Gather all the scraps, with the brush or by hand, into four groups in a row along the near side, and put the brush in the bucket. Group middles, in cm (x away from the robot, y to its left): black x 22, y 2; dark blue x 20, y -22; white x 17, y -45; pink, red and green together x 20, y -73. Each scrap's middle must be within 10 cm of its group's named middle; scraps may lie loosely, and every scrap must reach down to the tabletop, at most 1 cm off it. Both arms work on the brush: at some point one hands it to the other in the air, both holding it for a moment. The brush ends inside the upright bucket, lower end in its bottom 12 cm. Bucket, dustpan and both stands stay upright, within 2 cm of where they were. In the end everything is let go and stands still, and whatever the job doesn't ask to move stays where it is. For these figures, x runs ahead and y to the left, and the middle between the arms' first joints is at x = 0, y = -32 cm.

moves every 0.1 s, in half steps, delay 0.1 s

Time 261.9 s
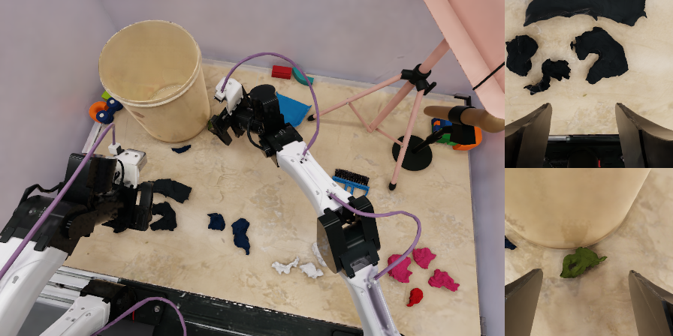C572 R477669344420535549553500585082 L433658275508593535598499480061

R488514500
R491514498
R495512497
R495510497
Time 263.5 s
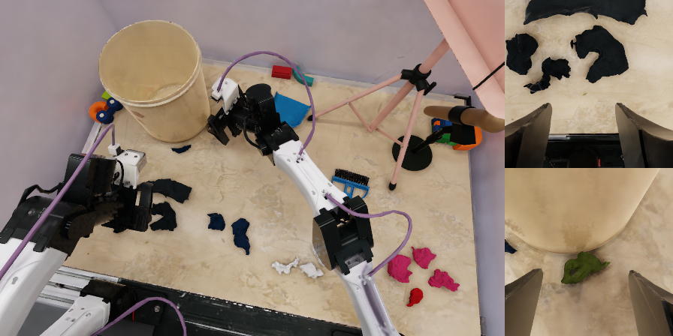C572 R475671345420535548552501585082 L433658274508594535598499480061

hold
R496518503
R493534505
R487548509
R485556509
R484548511
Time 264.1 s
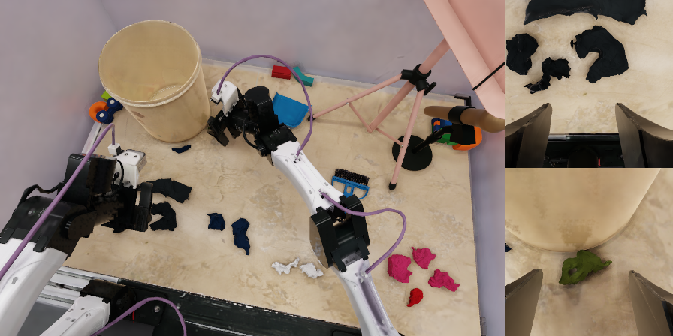C572 R475676345420537548552502586082 L433658274508594535598499480061

R484536511
R489518514505502503495
R490510512507502503495
R497524507504502501492
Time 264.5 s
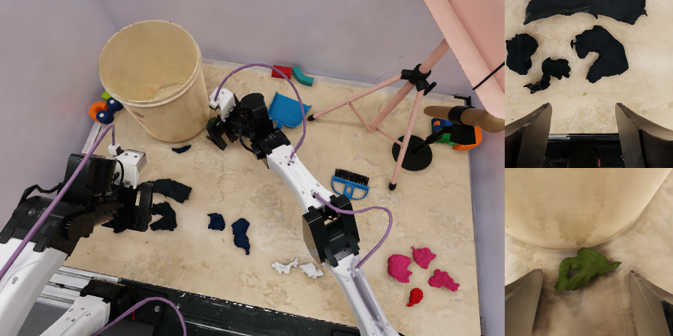C572 R472683346420537547551502586080 L433658274508594535598499480061

R502540500502502502492
R504540499502502500492
R504538497500502498492
R507538493495502497492
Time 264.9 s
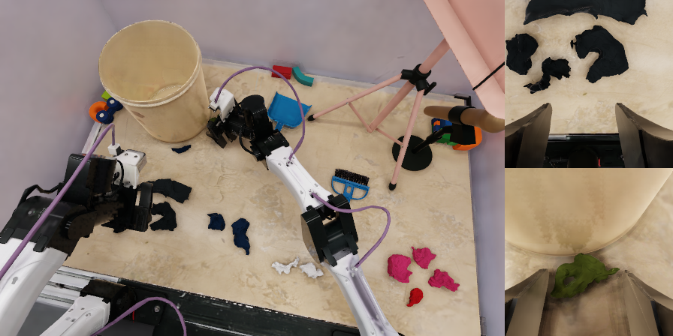C572 R471683347419533548551500586070 L433658274508594535598499480061

R507538493493502495492
R509538494493504495492
R511538494493504495492
R511538494493504495492
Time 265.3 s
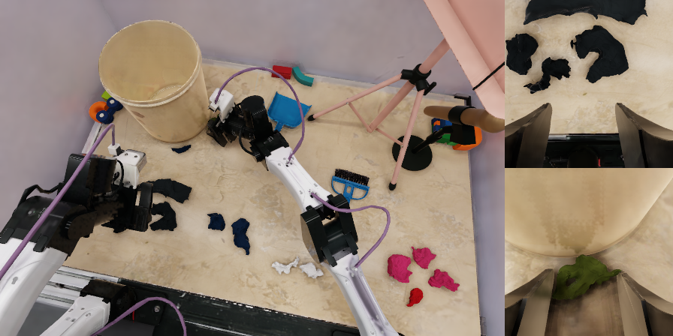C572 R471683347418532548550500586059 L433658274508594535598499480061

R511538494493504493492
R513538493490504492492
R515538495490504490492
R515538495490504490492
